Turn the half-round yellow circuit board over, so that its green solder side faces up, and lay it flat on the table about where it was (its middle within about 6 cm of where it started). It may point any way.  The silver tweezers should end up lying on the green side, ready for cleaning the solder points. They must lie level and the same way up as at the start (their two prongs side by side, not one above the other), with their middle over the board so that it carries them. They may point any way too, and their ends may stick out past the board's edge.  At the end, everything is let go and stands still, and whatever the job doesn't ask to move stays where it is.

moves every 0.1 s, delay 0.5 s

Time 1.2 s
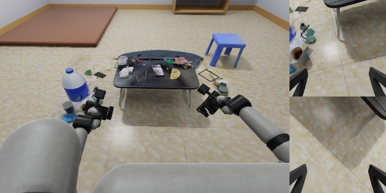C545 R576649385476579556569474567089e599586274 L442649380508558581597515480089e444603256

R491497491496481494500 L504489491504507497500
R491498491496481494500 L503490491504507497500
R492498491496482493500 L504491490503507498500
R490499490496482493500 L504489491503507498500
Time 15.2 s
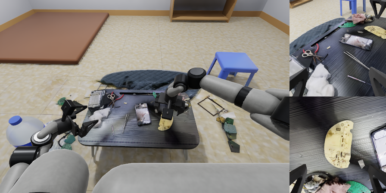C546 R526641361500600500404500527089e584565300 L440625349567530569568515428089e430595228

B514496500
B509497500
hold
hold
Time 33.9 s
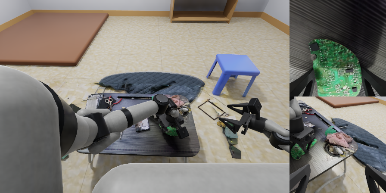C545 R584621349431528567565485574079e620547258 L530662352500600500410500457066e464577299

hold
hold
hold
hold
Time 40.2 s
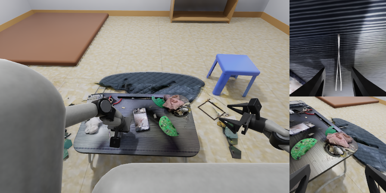C545 R584621349431528567565485574079e620547258 L470661351503597525401500513038e426560286

hold
L500490500
L499481500
L504469501
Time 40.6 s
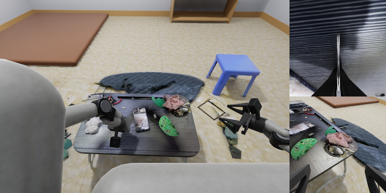C545 R584621349431528567565485574079e620547258 L470661351504597525401500513004e426560286

L509461502
L507475500
L500492500
L495502497
L496503496
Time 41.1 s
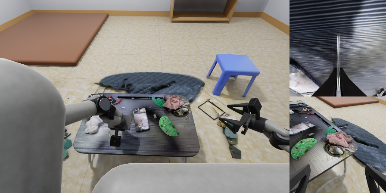C545 R584621349431528567565485574079e620547258 L472657352504597526401501512004e425558285

L497503496
L497503496
L497502497
L498502499
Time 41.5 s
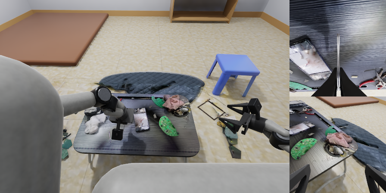C545 R584621349431528567565485574079e620547258 L475647353505596527401501513004e423553286

hold
hold
hold
hold
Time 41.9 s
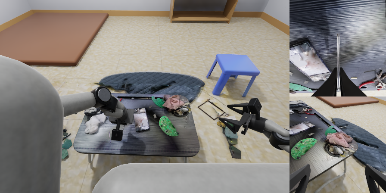C545 R584621349431528567565485574079e620547258 L474648353504596527401501513004e423553286

L512497500500497500496
L522494501500494500496
L537492502501492499496
L543492503501492498496
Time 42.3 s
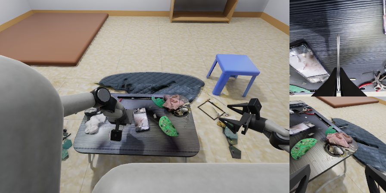C545 R584621349431528567565485574079e620547258 L473648353504596526401500512004e423553286

L540493501500493498496
L538494501500493499496
L539495503501492499496
L540496502501493498496
L541497500500493498496
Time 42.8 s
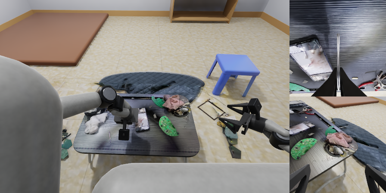C545 R584621349431528567565485574079e620547258 L481647353499597526400499502004e426555287

L541498501500492499496
L539499501500492499496
L536503501500491499496
L537505501500490499496
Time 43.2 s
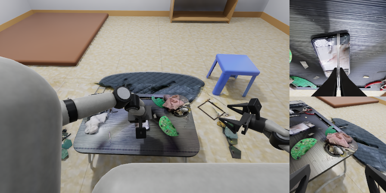C545 R584621349431528567565485574079e620547258 L492645354497597526400499492004e430559290

L536505501501491499496
L533508501501491499496
L526511502501491500496
L522511502500492500496
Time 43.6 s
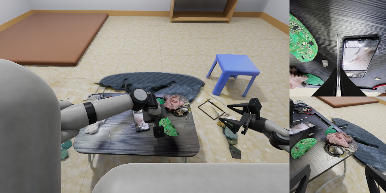C545 R584621349431528567565485574079e620547258 L509645354494597525402500480004e440567294

L519508502501493499496
L513504503501495499496
L507505502
L504506503
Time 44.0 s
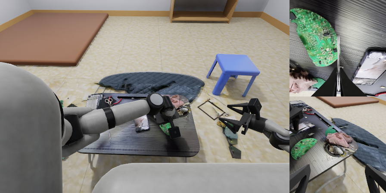C545 R584621349431528567565485574079e620547258 L521649354492597523406500466004e450574296

L503507503501498500496e507498503
L504506504e506497503
L505505503
L506501506
